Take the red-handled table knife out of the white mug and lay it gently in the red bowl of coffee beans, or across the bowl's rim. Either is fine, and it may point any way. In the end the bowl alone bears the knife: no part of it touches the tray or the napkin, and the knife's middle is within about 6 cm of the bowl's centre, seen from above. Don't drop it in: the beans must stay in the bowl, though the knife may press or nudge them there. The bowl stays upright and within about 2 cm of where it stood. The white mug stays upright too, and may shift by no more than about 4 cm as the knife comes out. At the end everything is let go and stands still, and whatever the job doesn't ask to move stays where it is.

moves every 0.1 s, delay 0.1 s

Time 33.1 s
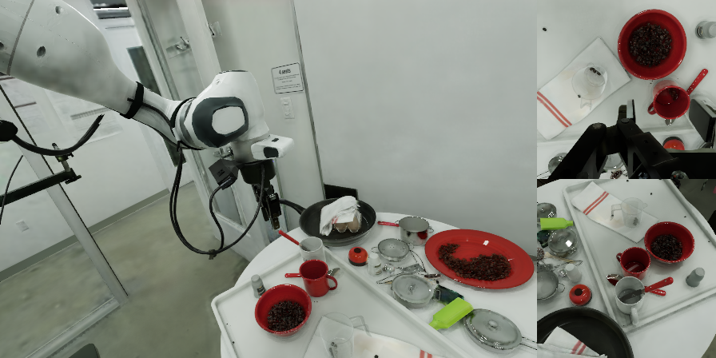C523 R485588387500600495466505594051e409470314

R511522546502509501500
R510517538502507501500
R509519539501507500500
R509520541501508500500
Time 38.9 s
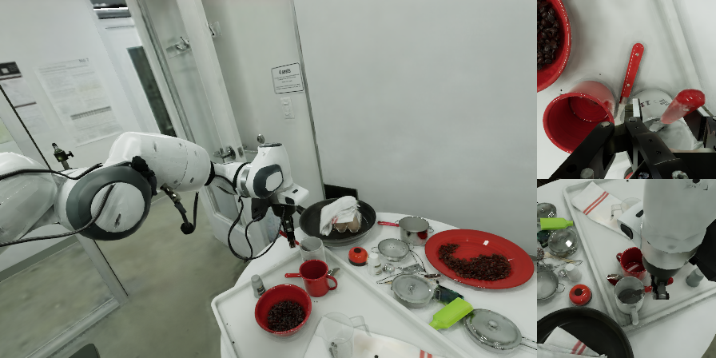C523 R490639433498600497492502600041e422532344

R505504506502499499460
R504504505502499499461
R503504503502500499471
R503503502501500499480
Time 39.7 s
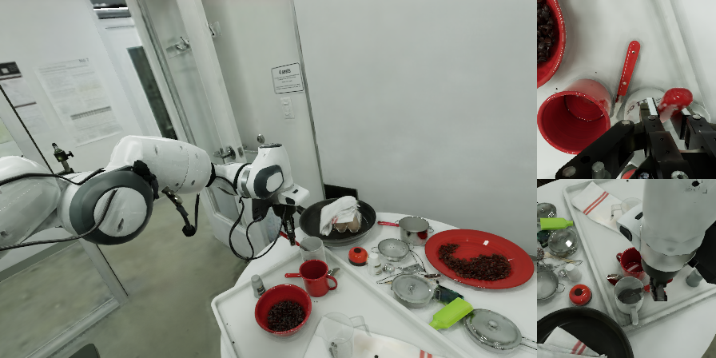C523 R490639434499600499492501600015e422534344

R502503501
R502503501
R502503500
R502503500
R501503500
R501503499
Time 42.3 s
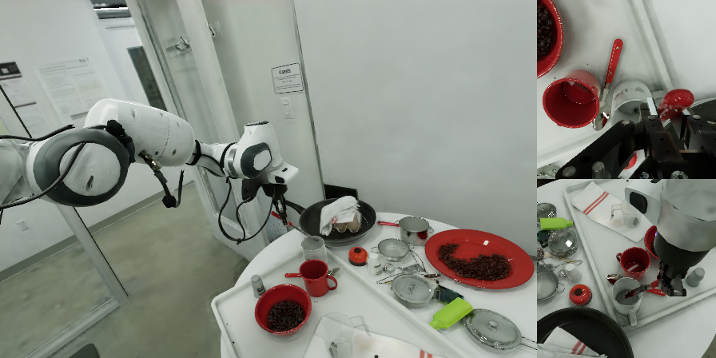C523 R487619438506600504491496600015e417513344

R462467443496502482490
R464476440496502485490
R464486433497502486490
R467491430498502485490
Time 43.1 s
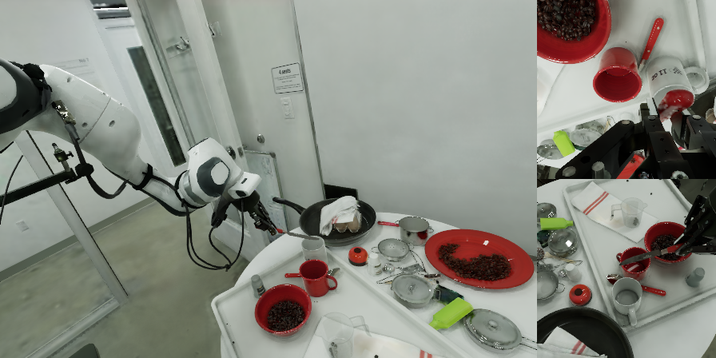C523 R479616416545589504492500600015e393489343

R471504446500502486490
R474508445500502485490
R479509451500502487490
R481517452500503485490
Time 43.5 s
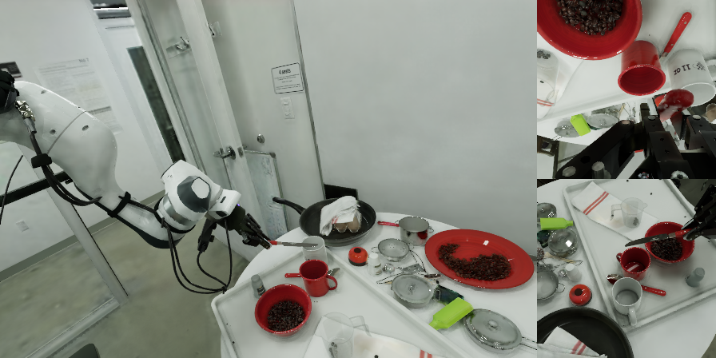C523 R474618405557582505491500600015e378491347

R484522453500503483490
R489520458500503484490
R492525459500503484490
R495527462501503485490
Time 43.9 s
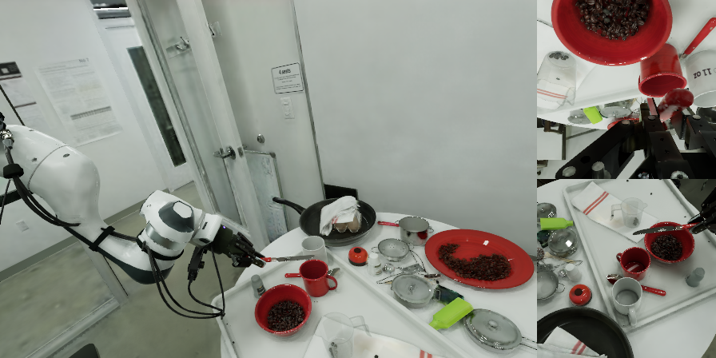C523 R469626396568573505492500600015e359505352

R498526463501503487490
R501525468500503490490
R503521473500503494490
R504516478500504497490
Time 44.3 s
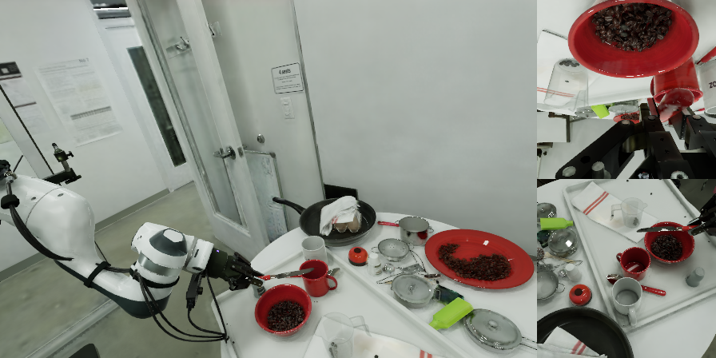C523 R467635390576565506491501600015e346523354

R503514482501504499490
R501512485501504500490
R499511487501504501490
R498510487500504501490
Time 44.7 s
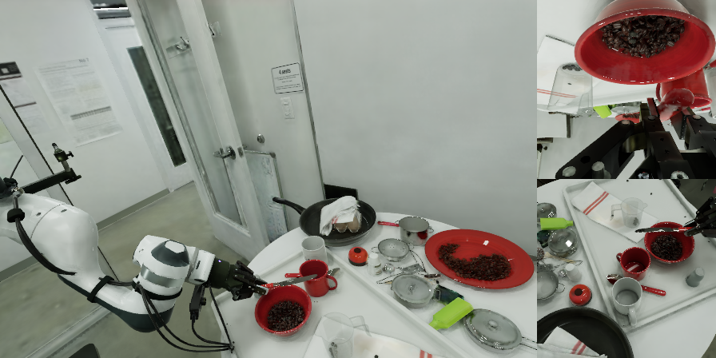C523 R468639388577563507491501600015e344530354

R498509487500504501490
R498509486500504501490
R498509486500505501490
R499506487500505501490
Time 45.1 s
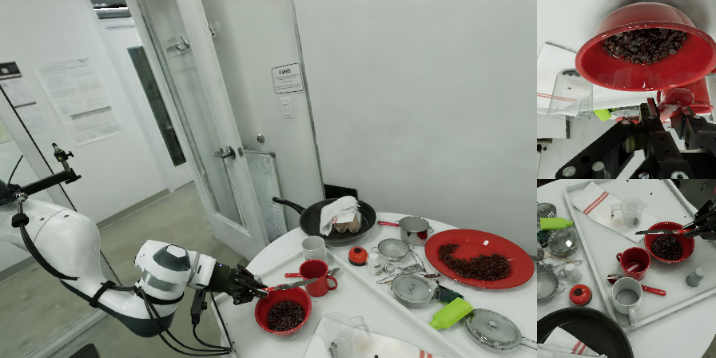C523 R468642388577563507491501600015e344533354

R499503488501505501490
R499501488501505501490
R499500488500505502490
R498499488500504502490
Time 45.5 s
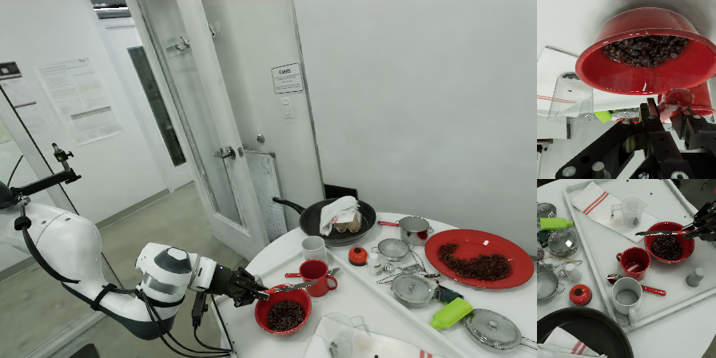C523 R468643387577563507491501600015e344534354

R498499488500504502490
R498499488500504502490
R498499489500504502490
R498498491500503502490
R498498495
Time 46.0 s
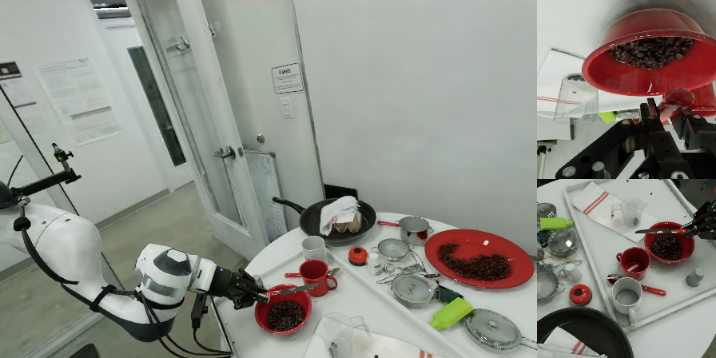C523 R468644385577564505493500600015e344534354

R498498497
R498498499
hold
hold
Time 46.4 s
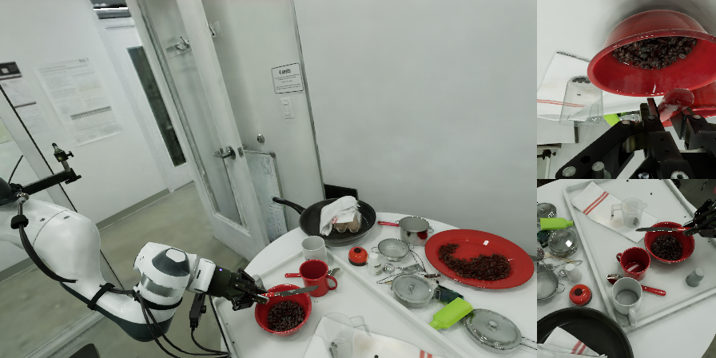C523 R468643384576565505495499600015e344532354

hold
hold
hold
hold
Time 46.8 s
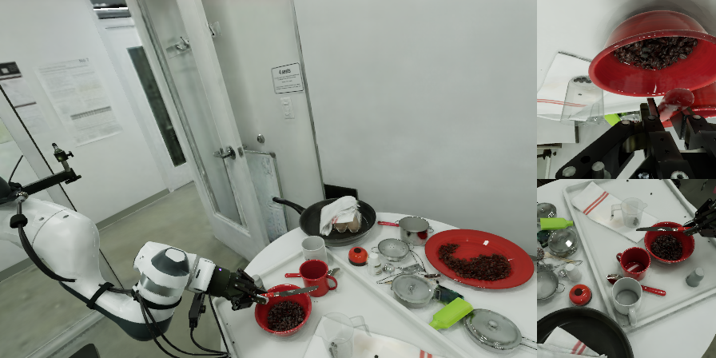C523 R467643384576565504495500600015e344531354

hold
hold
R499510502
R498517502
R498519503
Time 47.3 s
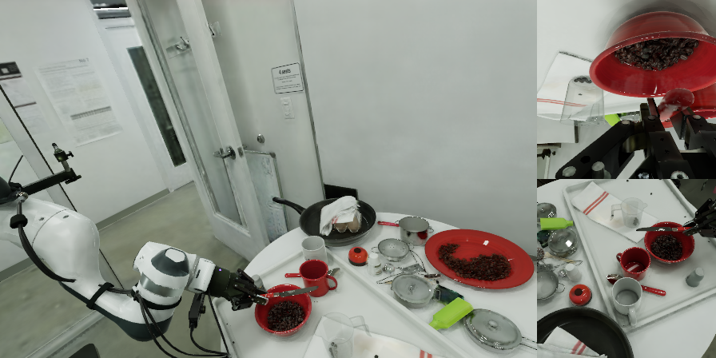C523 R467644384576565504495501600015e344532354

R500520504
R503520505
R505519505501500497490
R506518505501500497490
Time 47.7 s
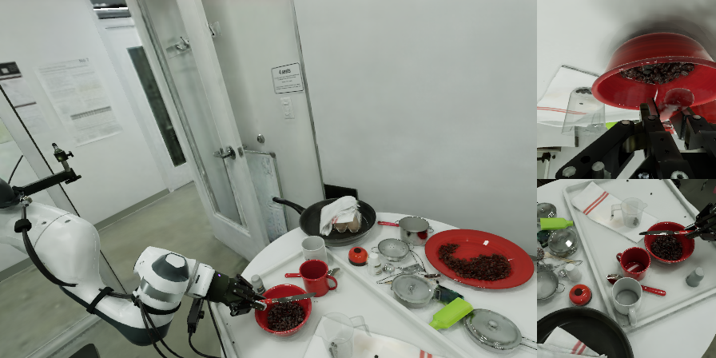C523 R465649384575566503494502600015e344534354

R506515505502500497490
R506514505502500497490
R506513504502500497490
R505514504502500498490
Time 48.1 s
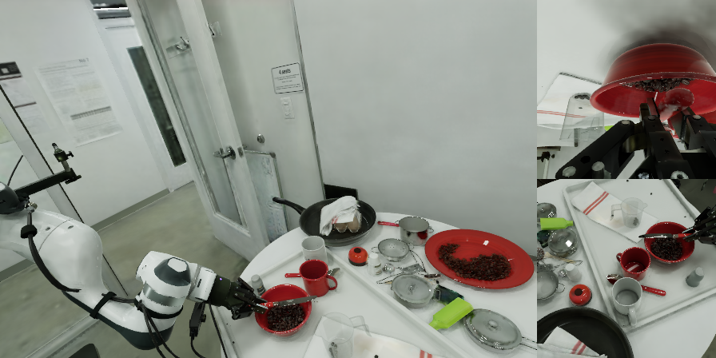C523 R465652384576565503494503600015e344537354

R505513504502500498490
R505511504503501498490
R506508504503501498490
R506506504503501498490
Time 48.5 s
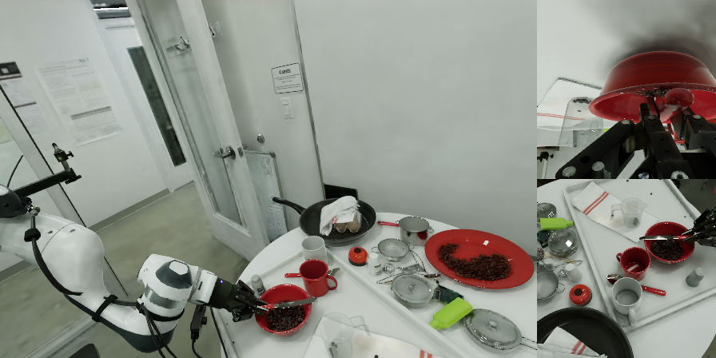C523 R465654384576565503494503600015e344539354

R506505503503501498490
R505505503503501498490
R505505503
R504503502
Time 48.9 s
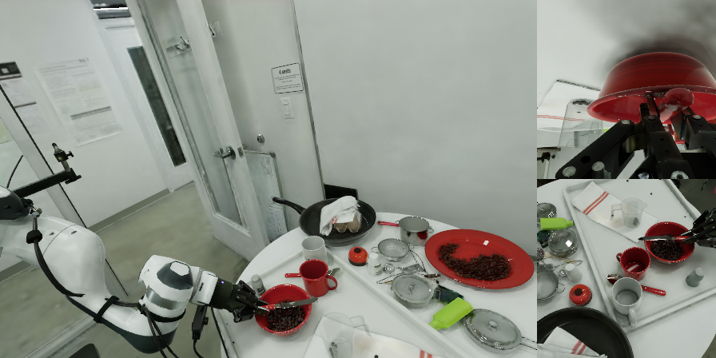C523 R466654384576565503495501600015e344541354

R502502502
hold
hold
R499499501
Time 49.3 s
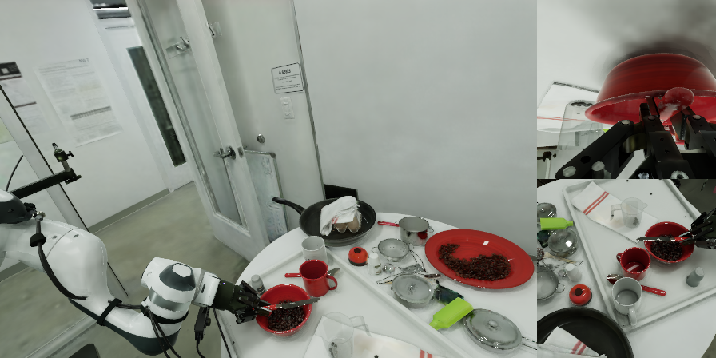C523 R467655385577564504495500600015e344543354

R499499501
R499499501
R499499501
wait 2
R499499500500500500520
R500499499500500500520
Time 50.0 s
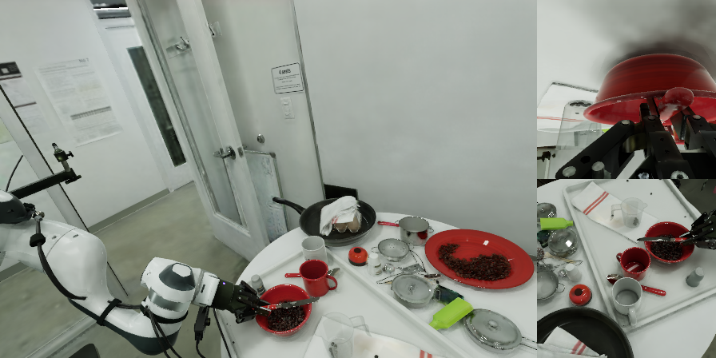C523 R466655385577564504495500600015e344543354

R500499499500500500520
R500499499500500500512
hold
hold
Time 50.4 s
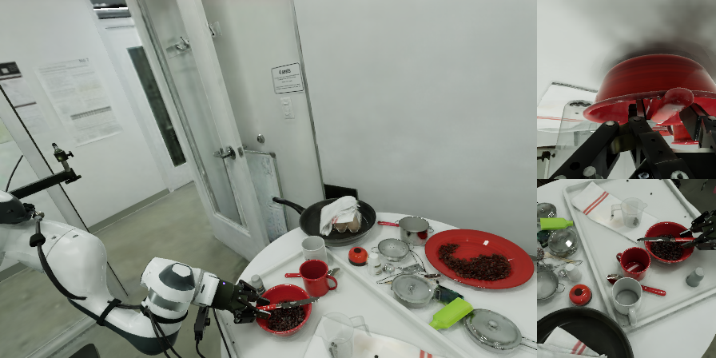C523 R466655385577564504495500600035e344543353

hold
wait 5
R495488499500500500515
R489477498500500500515
R479458498500500500540
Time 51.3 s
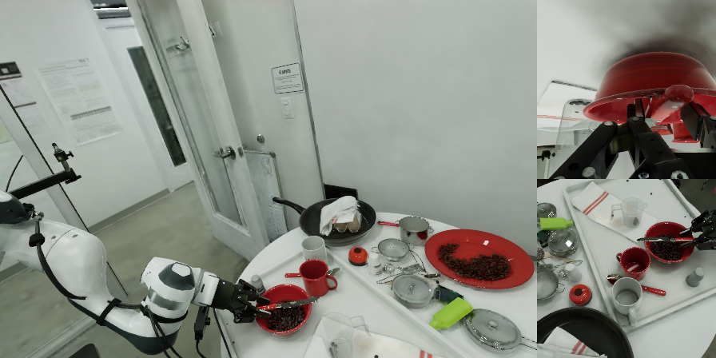C523 R467653385578563504494500600046e342541353

R469443497500500502537
R462433495499501503533
R458429492498501504527
R467450488496502504518
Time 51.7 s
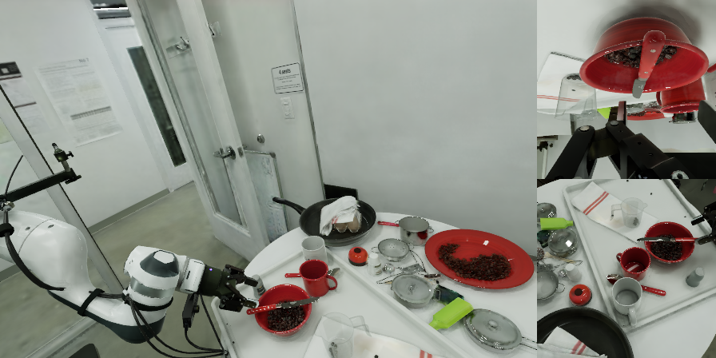C523 R460636388579560508492497600074e335531349

R477472486496502505509
R486490487496502505500
R494498490496501504500
R498500493496501503500
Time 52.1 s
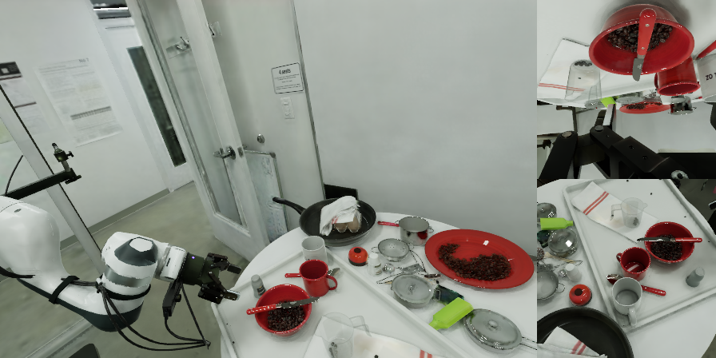C523 R455629385578562507494497600083e330521346

R498500496496501503500
R498500498497501503500
R497501499498501503500
R498502500
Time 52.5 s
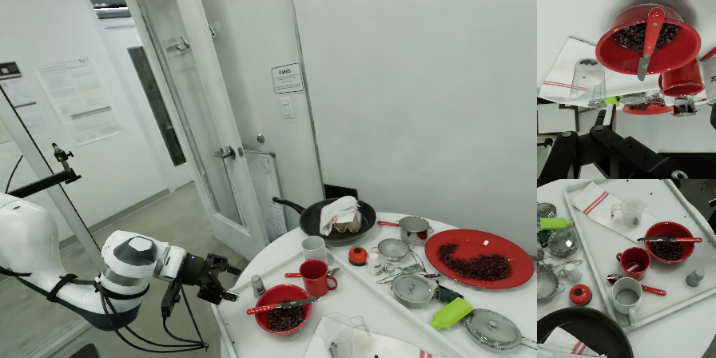C523 R455628384578563505494500600083e331518346

R498502499
R499503499
R499503500
R500502500
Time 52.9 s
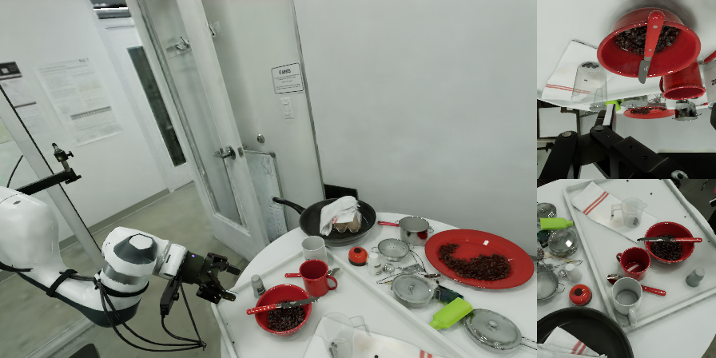C523 R454629384576565504495501600083e333516346

hold
hold
hold
hold
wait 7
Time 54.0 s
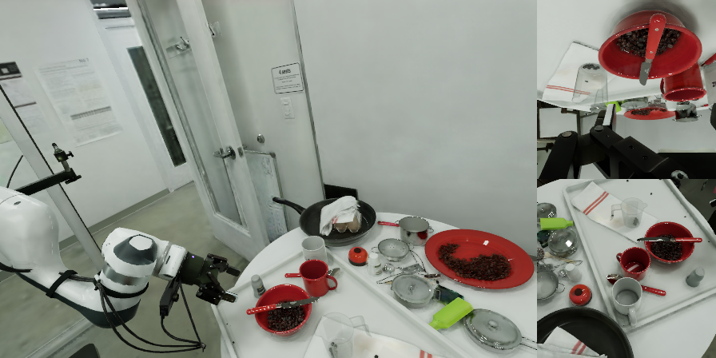C523 R454629384576565503495501600083e333516346

R501499502
R500499502
R500499502
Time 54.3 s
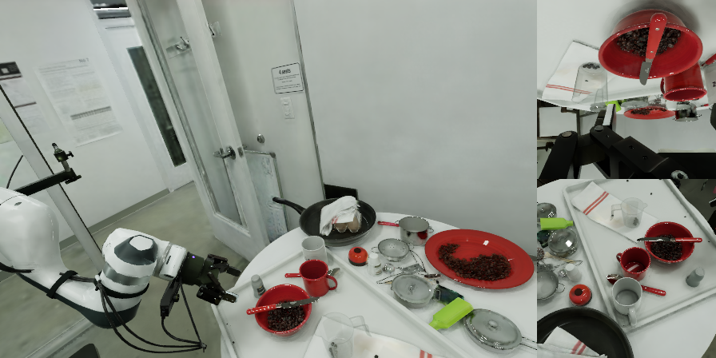C523 R454629384576564503495501600083e333517346

done
